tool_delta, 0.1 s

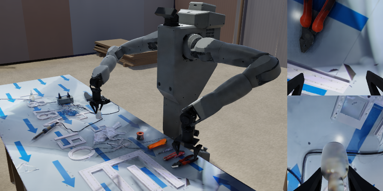R -317 784 1835, 0 100 0, -58 0 -82, 35. L 214 778 1258, 0 100 0, 85 0 -53, 90. Base. Head 0 54. Camera 877, 0 34 94, 100 0 0

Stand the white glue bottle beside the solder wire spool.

R528498498499499495465 L500500500500500500501 B500500500 E500500
